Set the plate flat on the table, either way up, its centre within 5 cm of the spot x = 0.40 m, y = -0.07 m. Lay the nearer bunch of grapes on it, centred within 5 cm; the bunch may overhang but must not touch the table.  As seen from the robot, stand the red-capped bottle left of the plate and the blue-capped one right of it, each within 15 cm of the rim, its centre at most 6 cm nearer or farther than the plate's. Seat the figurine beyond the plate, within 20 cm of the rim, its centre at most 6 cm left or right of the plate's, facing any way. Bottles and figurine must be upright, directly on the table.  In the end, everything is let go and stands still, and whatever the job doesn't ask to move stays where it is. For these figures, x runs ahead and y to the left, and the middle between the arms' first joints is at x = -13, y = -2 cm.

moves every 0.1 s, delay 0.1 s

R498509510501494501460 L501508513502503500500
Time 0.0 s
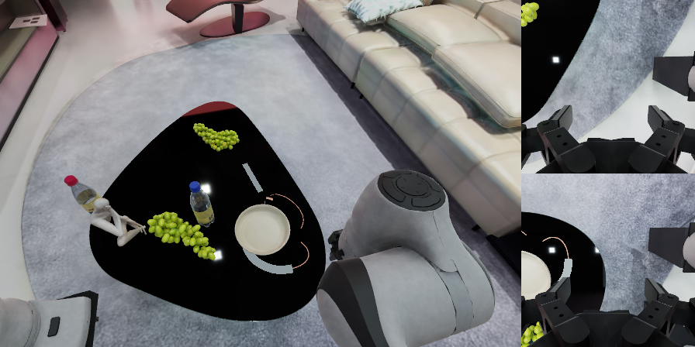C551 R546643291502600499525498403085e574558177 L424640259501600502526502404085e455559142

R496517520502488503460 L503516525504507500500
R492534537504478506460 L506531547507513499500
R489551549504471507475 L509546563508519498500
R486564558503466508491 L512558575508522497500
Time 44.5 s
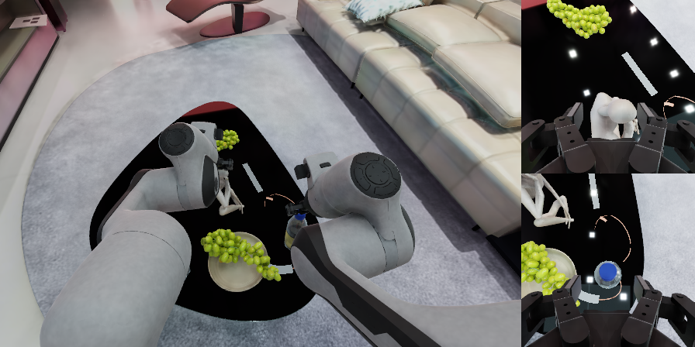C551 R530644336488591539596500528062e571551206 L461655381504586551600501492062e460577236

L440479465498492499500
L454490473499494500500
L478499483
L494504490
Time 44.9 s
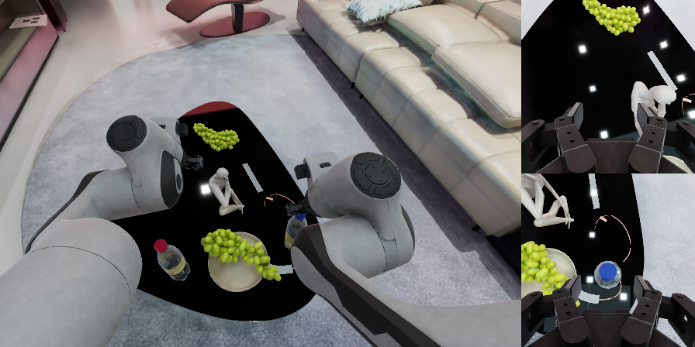C551 R530644336488591539596500528062e571551206 L442646373499586550600500501062e455568228

L503505494
L504504496
L504503497
L503502498
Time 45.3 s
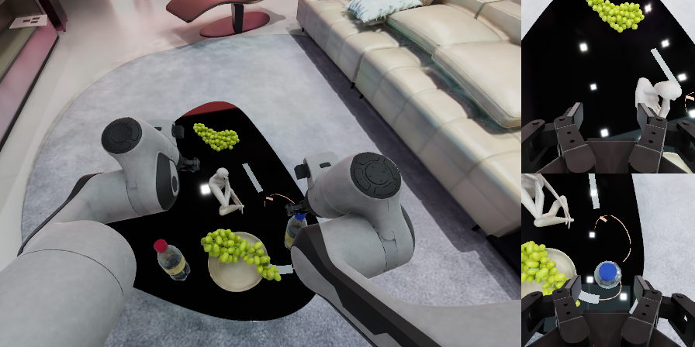C551 R530644336488591539596500528062e571551206 L441647371499587550600500501062e454567227

L503501498
L502500498
L501499498
hold
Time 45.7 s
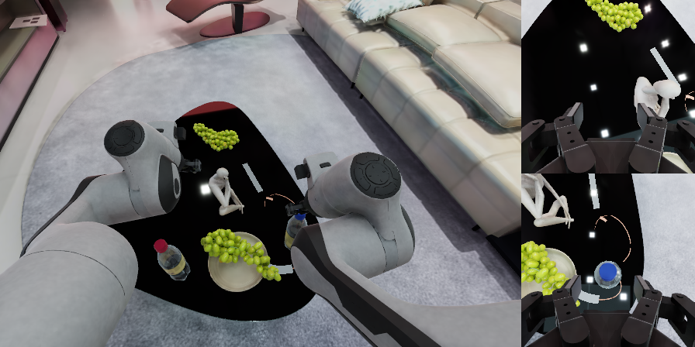C551 R530644336488591539596500528062e571551206 L442647371499586550600501501062e454567227

hold
hold
hold
hold
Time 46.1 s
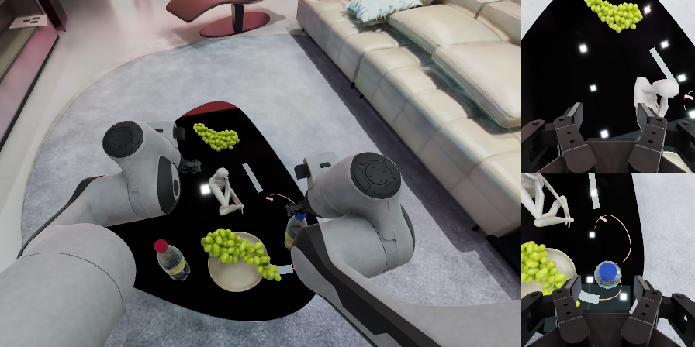C551 R530644336488591539596500528062e571551206 L442647370499586551600501501062e454567226

hold
hold
hold
hold
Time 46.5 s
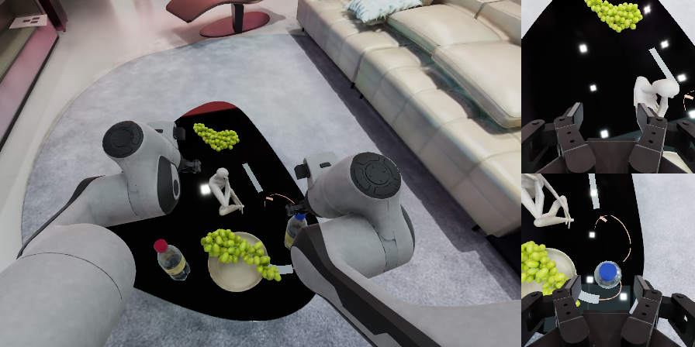C551 R530644336488591539596500528062e571551206 L442647370499586550600501501062e454567226

hold
hold
hold
hold
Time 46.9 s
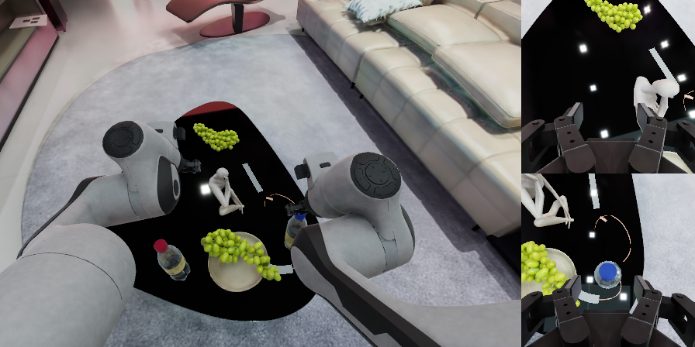C551 R530644336488591539596500528062e571551206 L442647370499586550600500501062e454567226

hold
hold
hold
hold
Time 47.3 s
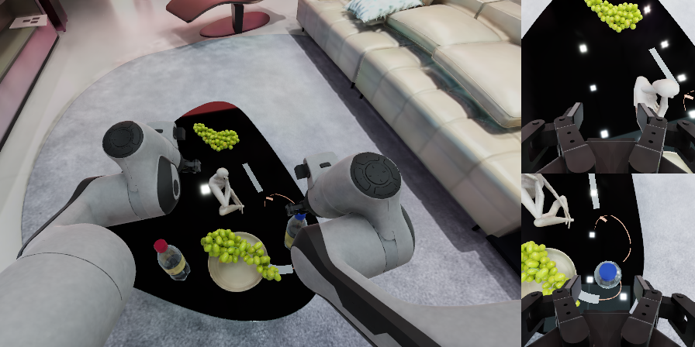C551 R530644336488591539596500528062e571551206 L442647370499586550600500501062e454567226

done
